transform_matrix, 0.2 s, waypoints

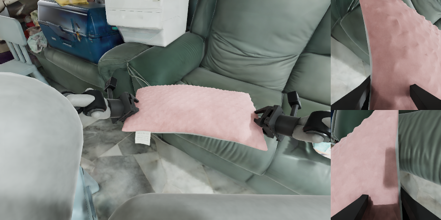R 439 -222 604, 72 47 -50, -9 -66 -75, 33. L 486 160 602, 59 -60 -55, -6 -71 71, 36. Base. Camera 61 58 1005, 72 1 -69, 2 -100 0
right matrix: 0.686 -0.088 0.722 0.439 -0.585 -0.658 0.475 -0.222 0.434 -0.748 -0.503 0.604; gripper: 0.033
left matrix: 0.807 -0.057 0.587 0.486 0.384 -0.706 -0.595 0.160 0.448 0.706 -0.548 0.602; gripper: 0.036
base: 0.000 0.000 0.000

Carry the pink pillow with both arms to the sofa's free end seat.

right matrix: 0.689 -0.085 0.720 0.439 -0.583 -0.655 0.481 -0.221 0.431 -0.751 -0.501 0.604; gripper: 0.000
left matrix: 0.809 -0.061 0.585 0.486 0.381 -0.702 -0.601 0.160 0.447 0.709 -0.545 0.602; gripper: 0.000
base: 0.010 -0.001 -0.011
